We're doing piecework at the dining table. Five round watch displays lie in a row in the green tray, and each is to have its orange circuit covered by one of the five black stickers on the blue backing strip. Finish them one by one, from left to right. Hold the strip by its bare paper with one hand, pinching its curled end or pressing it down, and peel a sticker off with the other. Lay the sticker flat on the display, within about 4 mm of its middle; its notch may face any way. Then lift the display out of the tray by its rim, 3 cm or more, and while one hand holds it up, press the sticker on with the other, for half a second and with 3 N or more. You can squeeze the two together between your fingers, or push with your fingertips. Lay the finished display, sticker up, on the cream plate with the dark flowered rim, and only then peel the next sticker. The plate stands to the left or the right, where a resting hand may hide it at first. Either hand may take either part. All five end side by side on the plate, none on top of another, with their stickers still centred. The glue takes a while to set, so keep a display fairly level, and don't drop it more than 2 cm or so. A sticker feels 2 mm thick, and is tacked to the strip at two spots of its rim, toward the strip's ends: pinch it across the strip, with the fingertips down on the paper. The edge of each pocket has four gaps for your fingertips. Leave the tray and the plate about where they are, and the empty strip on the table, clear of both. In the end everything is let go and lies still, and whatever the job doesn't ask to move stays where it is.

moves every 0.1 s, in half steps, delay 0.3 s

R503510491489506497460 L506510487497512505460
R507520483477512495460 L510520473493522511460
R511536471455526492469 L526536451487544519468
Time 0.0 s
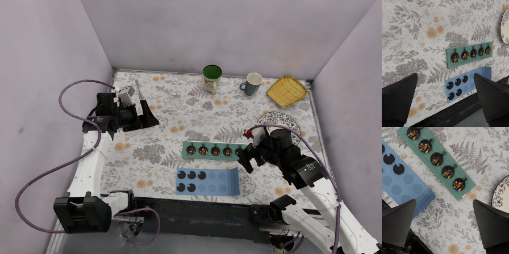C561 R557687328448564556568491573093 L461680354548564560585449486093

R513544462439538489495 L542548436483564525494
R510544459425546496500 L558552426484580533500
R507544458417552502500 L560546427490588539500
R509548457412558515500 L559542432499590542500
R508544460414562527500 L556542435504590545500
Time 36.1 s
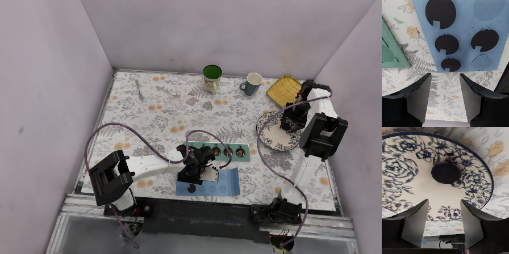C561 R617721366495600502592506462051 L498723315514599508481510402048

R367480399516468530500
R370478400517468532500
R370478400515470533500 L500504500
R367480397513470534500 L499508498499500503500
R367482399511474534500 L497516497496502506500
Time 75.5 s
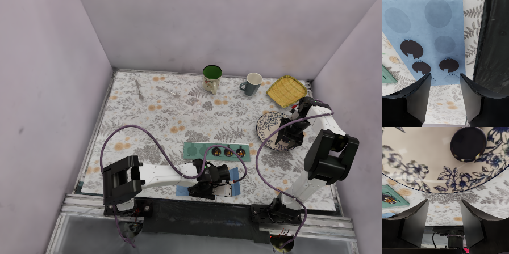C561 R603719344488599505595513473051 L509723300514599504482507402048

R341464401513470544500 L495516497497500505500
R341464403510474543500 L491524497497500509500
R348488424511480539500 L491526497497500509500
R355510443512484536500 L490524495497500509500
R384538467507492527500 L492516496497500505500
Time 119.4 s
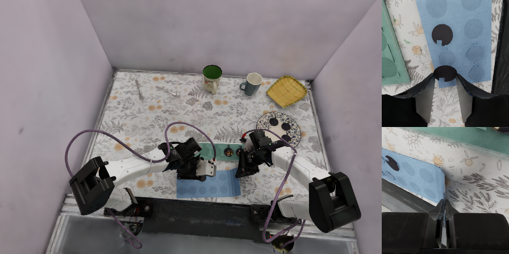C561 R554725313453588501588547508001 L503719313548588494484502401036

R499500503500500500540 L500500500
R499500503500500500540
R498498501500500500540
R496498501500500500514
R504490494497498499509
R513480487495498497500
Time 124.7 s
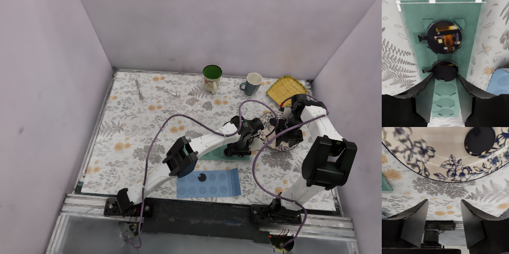C561 R607714346500600504600500502052 L550728342520598501495502400036

hold
L499496503
L499496504
L499496504
L499496504
L499498504
L497500503
L497500503
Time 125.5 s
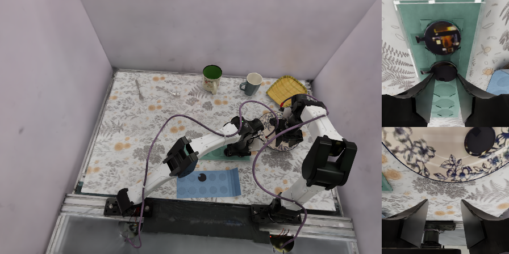C561 R607714346500600504600500502052 L550728342520598501495502400036

L497500503
hold
hold
hold
L497500503
L497500505
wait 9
L501498497500500500514
L501498497500500500506
hold
hold
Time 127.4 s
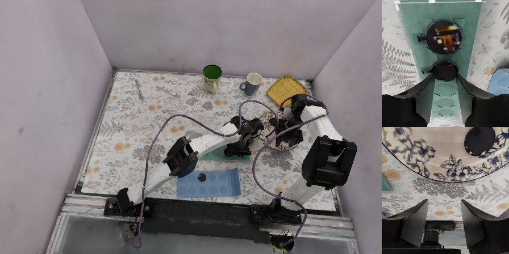C561 R607714346500600504600500502052 L550728342520598501494502400036

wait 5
L503488501501500497500
L503478501
R483502499500504500500 L496448508511500496500
R466504499500506500500 L491422516520498496500
R420510499501510502500 L482400521554498491500
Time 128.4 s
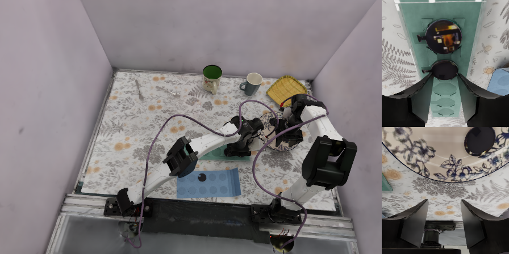C561 R607714346500600504600500502052 L550727342520598501494502400041

R379516498501510504500 L475368527587500484500
R343520496503510503500 L453354505612506482500
R327518499508512504500 L462342494627516477500
R324516502510512505500 L452364482627518477500
R324516504511512507500 L435388477624518480500
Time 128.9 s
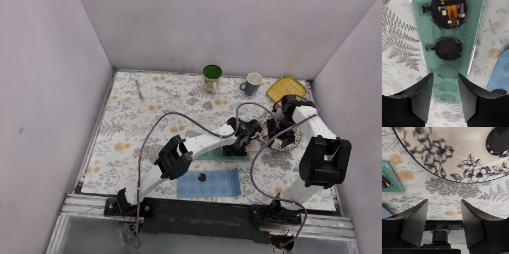C561 R597717345500600502600500501052 L542719342516597519493520402041

R339520505509510508500 L425416478608516481500
R351526508506508506500 L423424477595516481500
R380534513506506504500 L442438484570512483500
R402538516508502504500 L452456489550508485500
R435534515508504504500 L476466497532502487500
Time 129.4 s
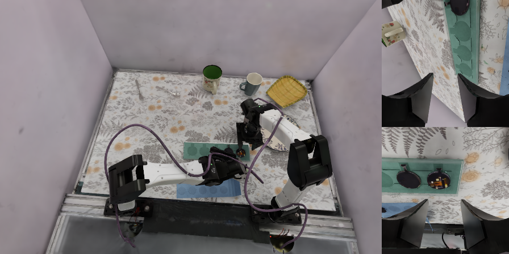C561 R562721343498600504600501504052 L525703330532564570476577441041

R456530515506504504500 L486478503522498491500
R473520515506504504500 L493480504514496491500
R481512513505502503500 L492482503512496492500
R485506507 L490488501510496492500
R487504504 L490488501508496493500
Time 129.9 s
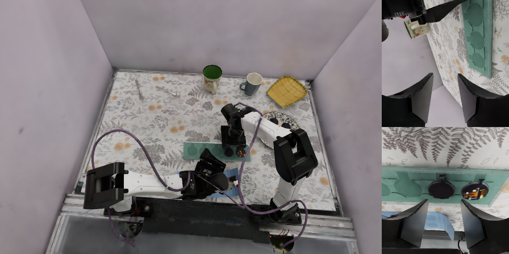C561 R550726344498600505600502504052 L520700328539550577475586456041

R489504504 L492490501507496496500
R489504504 L496490501505496496500
R489504504 L498494501
R492504503
R497502503
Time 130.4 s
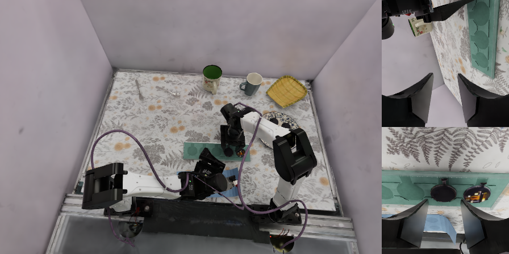C561 R549727345497600506600503503052 L519698328539546580478589460041

L497504499
hold
hold
hold
hold
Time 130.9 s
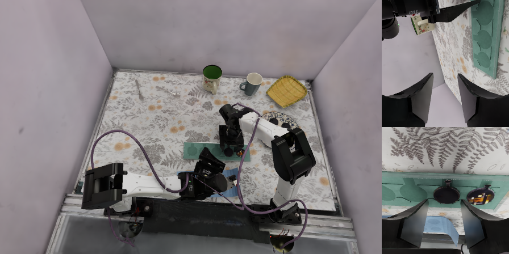C561 R548728345497600507600503503052 L519697328538545581478589461041

R502502499500502500500
R504506499497504499500
R503512497
R504518494494502496500
R504518494494502496500
R506518494494502496500
R504512494
R505506496
R505504496
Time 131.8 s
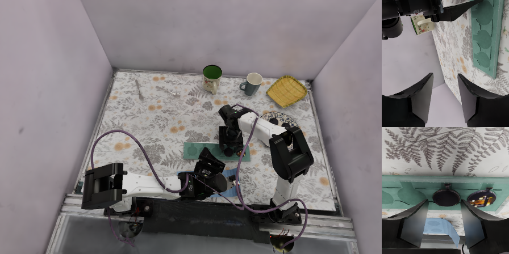C561 R549730344498600504600502502052 L519698328538545581478589460041

R505504496
R505504496
R505504496
R507504496
R507504496
R505504496
R504504494
R504504494
R504504494
R505504496
R503502497
R503502497
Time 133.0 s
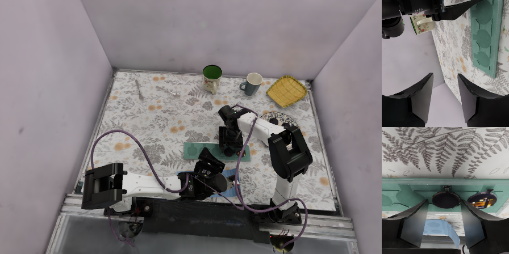C561 R549731344498600504600502501052 L519698328538545581478589460041

R503502497
R503502497
R503502497
R503502495
R503502497
R503502497
R503502497
R503502497
R501500497497498499494
R501498497497498499494
R501498497498498501489
R497498497499500503489
R495498497499500503489
R495498497499498503489
R495490497499498504494
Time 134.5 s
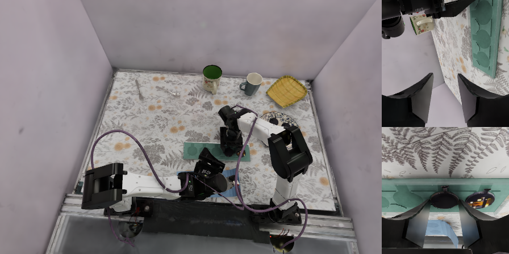C561 R549731344500600504600500501045 L519698328538545580478589460041

R496482499502500506494
R499450492499506503494 L527482504511506488500
R503420482496510501504 L551464506522512476500
R513380481494534502500 L573446510540522463500
R518346490499558503500 L585436510557526456500
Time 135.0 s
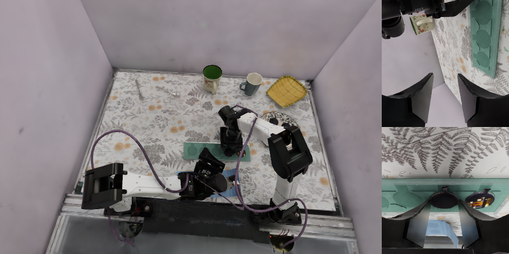C561 R550731344500600504600500501044 L519698328539545580478589460041

R519342506504568505500 L590458510565530460500
R524356509506568506500 L593478507568534465500
R518392504504552505500 L589510513554530480500
R511420503502536506500 L586538518542528492500
R504442501504522505500 L568524522528520495500
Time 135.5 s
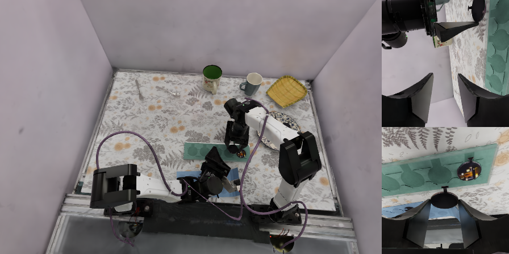C561 R552714343502600502598499479044 L529696329554522581488597481041

R499454504504514507500 L550488523518510490500
R497460505506508506500 L538448519512504479500
R496460508509506508500 L534450512509504478500
R495462510509504508500 L520472508506502487500
R495462510509504508500 L514486510504502492500
